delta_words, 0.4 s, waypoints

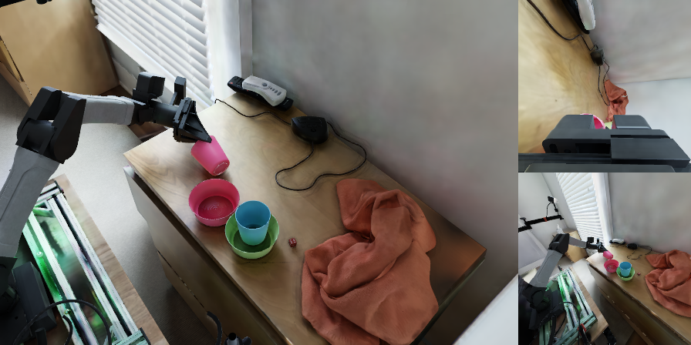R -131 810 787, 97 18 -18, 15 -97 -18, 4. Camera 881, 0 76 64, 100 0 0

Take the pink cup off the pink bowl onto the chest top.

R left 1 away 1 tipaway 0 open 40
